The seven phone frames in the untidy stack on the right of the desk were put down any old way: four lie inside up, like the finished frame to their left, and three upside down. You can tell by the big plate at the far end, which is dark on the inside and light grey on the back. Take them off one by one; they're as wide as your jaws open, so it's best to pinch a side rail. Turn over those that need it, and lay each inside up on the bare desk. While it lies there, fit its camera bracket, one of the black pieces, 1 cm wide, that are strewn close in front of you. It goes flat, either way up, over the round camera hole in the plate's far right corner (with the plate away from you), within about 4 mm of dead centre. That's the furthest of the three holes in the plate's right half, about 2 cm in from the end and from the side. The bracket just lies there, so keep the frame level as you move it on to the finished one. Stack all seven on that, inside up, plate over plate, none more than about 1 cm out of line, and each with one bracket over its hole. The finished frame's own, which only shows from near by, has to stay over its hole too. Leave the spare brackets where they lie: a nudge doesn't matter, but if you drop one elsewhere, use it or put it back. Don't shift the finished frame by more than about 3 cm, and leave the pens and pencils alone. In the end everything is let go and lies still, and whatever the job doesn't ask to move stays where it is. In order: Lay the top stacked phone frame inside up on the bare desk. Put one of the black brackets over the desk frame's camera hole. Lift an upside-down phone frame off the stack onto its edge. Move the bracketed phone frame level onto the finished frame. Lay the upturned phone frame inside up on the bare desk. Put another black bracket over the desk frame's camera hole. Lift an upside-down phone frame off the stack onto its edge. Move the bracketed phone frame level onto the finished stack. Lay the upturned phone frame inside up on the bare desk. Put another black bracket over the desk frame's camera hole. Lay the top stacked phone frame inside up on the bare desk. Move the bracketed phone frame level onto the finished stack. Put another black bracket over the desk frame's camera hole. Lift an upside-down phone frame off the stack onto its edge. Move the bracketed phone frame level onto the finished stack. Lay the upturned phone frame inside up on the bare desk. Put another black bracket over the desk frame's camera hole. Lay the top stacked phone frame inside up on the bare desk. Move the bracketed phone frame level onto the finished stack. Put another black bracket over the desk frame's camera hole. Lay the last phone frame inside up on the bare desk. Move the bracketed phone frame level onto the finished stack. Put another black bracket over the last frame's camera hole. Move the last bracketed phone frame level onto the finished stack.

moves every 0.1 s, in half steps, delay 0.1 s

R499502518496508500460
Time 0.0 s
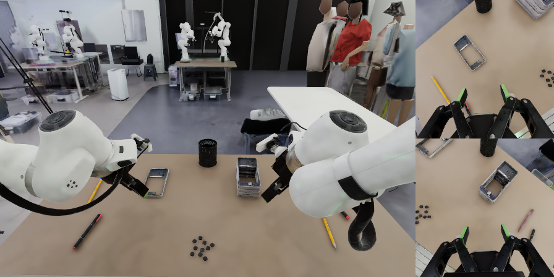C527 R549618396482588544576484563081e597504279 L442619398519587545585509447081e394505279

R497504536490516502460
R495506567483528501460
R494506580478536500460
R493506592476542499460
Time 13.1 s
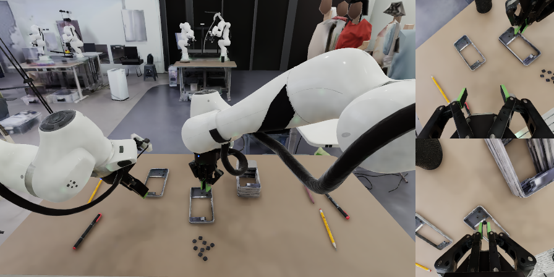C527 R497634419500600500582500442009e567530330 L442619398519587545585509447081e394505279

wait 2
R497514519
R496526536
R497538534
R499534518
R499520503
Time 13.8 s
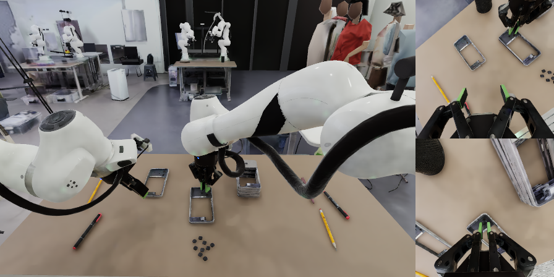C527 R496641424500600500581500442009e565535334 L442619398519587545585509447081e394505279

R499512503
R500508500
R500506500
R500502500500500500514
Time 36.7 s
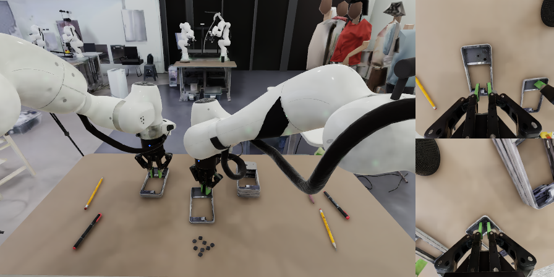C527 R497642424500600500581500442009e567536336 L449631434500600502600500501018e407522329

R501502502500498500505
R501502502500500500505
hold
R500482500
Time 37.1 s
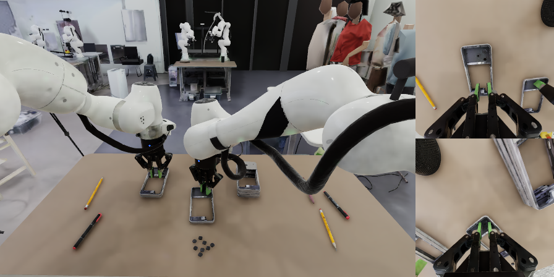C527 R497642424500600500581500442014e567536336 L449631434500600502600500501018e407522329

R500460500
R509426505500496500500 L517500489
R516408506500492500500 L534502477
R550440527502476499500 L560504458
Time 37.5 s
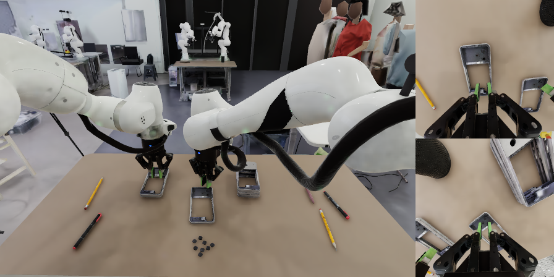C527 R498630426500600501583500444014e569533335 L452632432500600502600500500018e408522328

R576478542502460499500 L574506448500496500500
R593508552504456498500 L586506441
R586502551504456498500 L589508439503496501500
R571496540504460498500 L579508446
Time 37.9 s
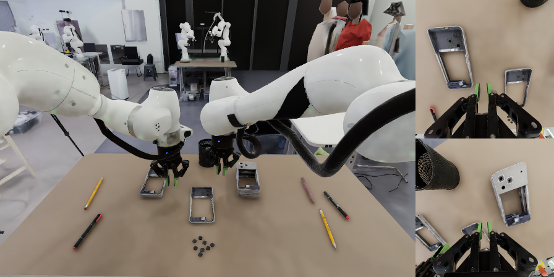C527 R513627435501600502595500468014e575531335 L468633422500600501600500502018e411521326

R565496538504466498500 L569506452
R551500529504476500500 L547504467500496500500
R536500518503482501500 L534502477
R518498508502488499500 L520504485
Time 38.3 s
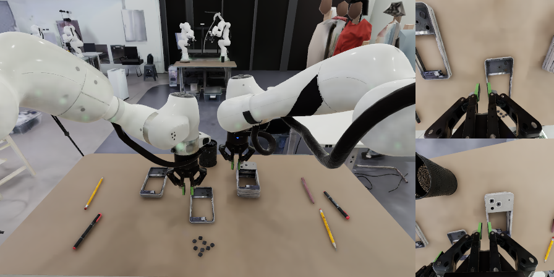C527 R526627442501600505600500492014e580530336 L482634413500600501600500504018e416521323

R513498505500492500500 L513502490
R503498503 L505502496
hold
hold
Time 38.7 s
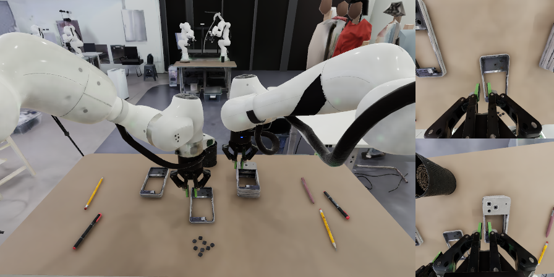C527 R528627443501600505600500495014e581530336 L484634411500600501600500504018e416521323

hold
hold
hold
hold
hold
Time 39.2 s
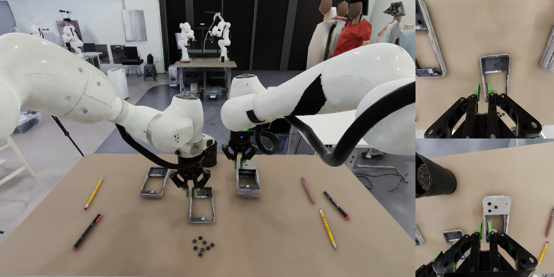C527 R528627443500600505600500495014e581530337 L484634411500600501600500504018e416521324

hold
R500516500500502500500 L501516502
R498532501500504500500 L499532503
R499536503 L499536503
R502526504 L501528502
R503512501 L501512502
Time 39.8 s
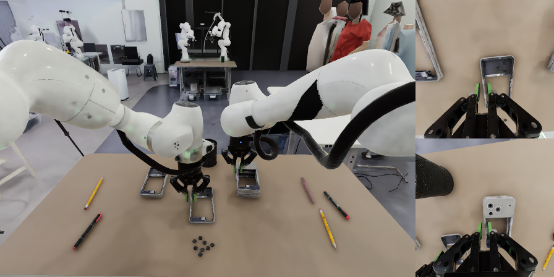C527 R528632443500600505600500493014e581532338 L483640412500600501600500505018e417522325

R500510500 L503510501
R501506502502500499486 L501506502500502500482
R501502502502502499486 L501502502500502500482
R503500501502502499488 L501500502500500500485
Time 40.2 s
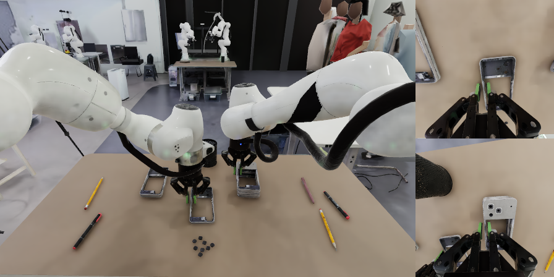C527 R528634444500600505600500493005e580532338 L483642412500600502600500504006e417523326

R502500499502500499495 L500500500500500500493
R502482499502500499495 L500482500500500500495
R502466499501500497495 L500466500500500500495
R502458499 L500458500500500500495
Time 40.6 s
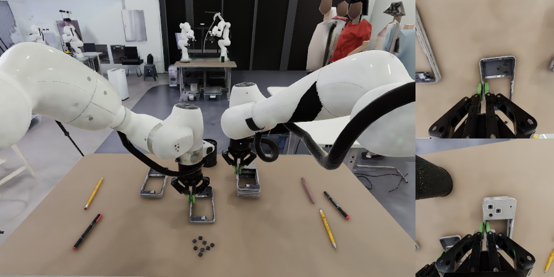C527 R528632444500600506600500493005e580531338 L483640412500600502600500504005e417523325

R499466498 L501464497
R500480500 L501480497
R500486500 L501486497
R500492500 L501492497
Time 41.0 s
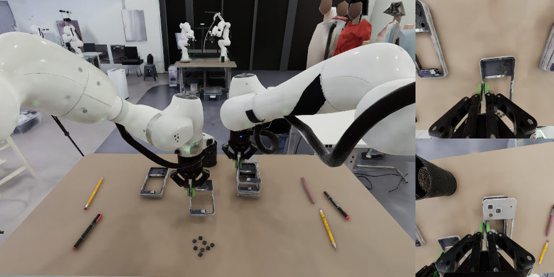C527 R528626444501600506600499493005e581530336 L483634412500600503600500504005e416521323

L501498497
hold
hold
R485484491500500511496 L485498515
R471468482500498520495 L468496533498502501495
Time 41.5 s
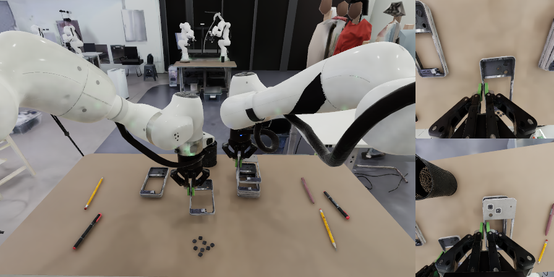C527 R527625443499600505600502493005e581528335 L483633413500600502600500504005e416521324

R454442467500498532495 L439496562498504501495
R445432460501498539495 L426496578498506501495
R439430458500498541495 L422496584
R441434457500498541495 L425494581498504501495
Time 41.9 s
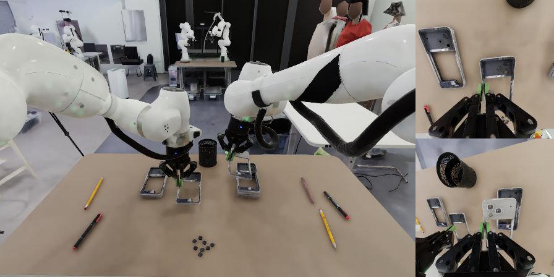C527 R517613437477597506597524494005e585523330 L470632425499600502600501501005e414523327

R453448470500498532495 L448496558
R469462476501498523495 L462498544498504501495
R481480486501498513495 L480498526
R488488492501500508495 L485498517
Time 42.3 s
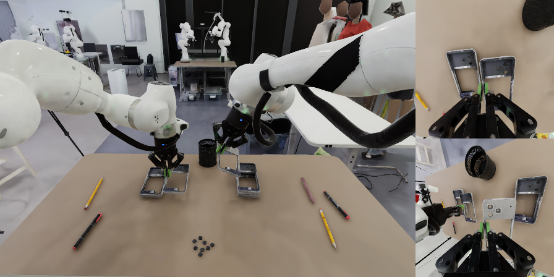C527 R508603432457590505590543495005e588518324 L459631437499600502600501499005e411526333

R496496495 L494500507
R497496497
hold
hold
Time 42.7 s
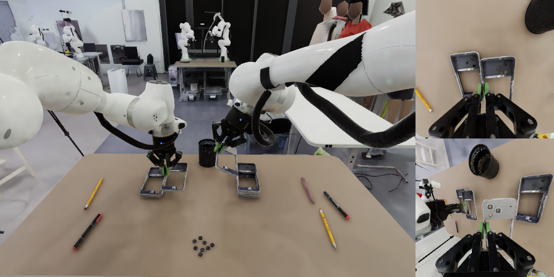C527 R507602431455589505589545495005e588517323 L458631438499600501600501499005e411527334

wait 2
R497494497500498511495 L478500505
R491492495500498520495 L458500509
R488486492500498532495 L424498514
R482480488501498539495 L408498514
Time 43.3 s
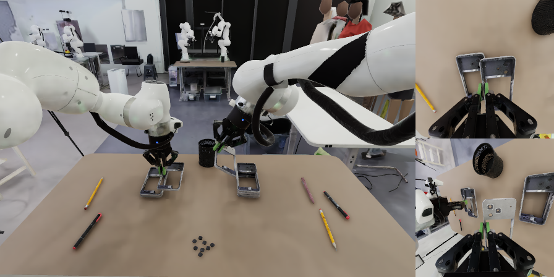C527 R506600430446584505584554496005e590516322 L452631440498600501600502499005e409527334

R479474485501498545495 L420508511
R480474484500496548495 L443520509
R477474486501496549495 L479526502
R477474486501496549495 L492526501
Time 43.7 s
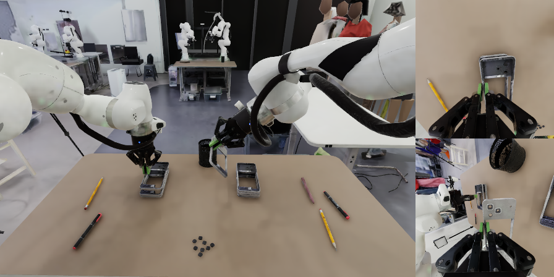C527 R501594427420560503559580498005e594515321 L437634442498600501600502499005e405526334

R478472488501498549495 L500518500
R478472488501498549495 L500514500
R480474489500498548495 L498506501
R478474488500496548495 L498506501
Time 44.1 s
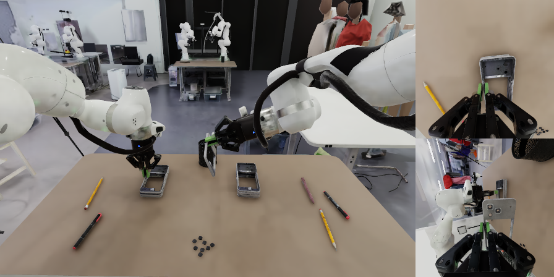C527 R497589425405532502532595498005e598517324 L437637442499600501600501499005e405527335

R481478491502498540495 L498504501501500502514
R486480493501498534495 L500502500501500502513
R491486493500500522495 L498500501501500502512
R491488495502500514495
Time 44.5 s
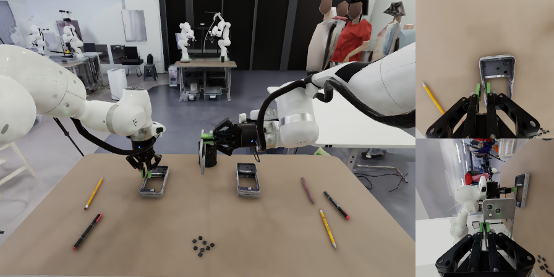C527 R493585423400506501506600499005e602520329 L437638442498600501600502498015e405527335

R495494498501500508495 L498476501
R497496499500498506495 L502454499
L516432491498500486500
L531430485499500470500
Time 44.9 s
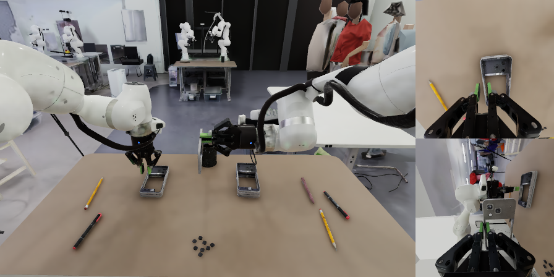C527 R493584422400500501500600499005e602521330 L438631443499600501600501499018e405525333

L541454479498500458500
L546472475499500455500
L555484475499502451500
L553480476501502450500
